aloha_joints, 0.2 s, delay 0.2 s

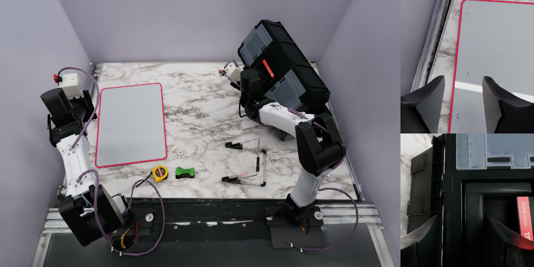R joints 26 101 65 20 32 -52, 494 -190 200, 96 -12 -24, 15 -52 84, 45. L joints 27 64 54 -15 16 7, 332 431 232, 89 16 -43, 18 -98 -1, 42. Camera -202 35 946, 51 -1 -86, -1 -100 0
[0.471, 1.114, 0.934, -0.266, 0.271, 0.119, 0.45, 0.451, 1.765, 1.139, 0.355, 0.558, -0.902, 0.49]

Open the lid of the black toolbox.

[0.471, 1.114, 0.934, -0.266, 0.271, 0.119, 0.46, 0.574, 2.080, 0.980, 1.084, 0.805, -1.623, 0.00]
